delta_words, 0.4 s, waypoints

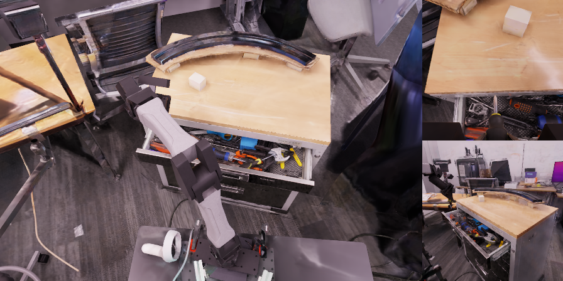R -166 800 597, 21 75 63, 96 -6 -26, 26. Camera 854, 0 84 55, 100 0 0

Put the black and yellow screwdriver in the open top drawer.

R left 9 up 7 near 8 ccw 2 tipleft 3 close 26
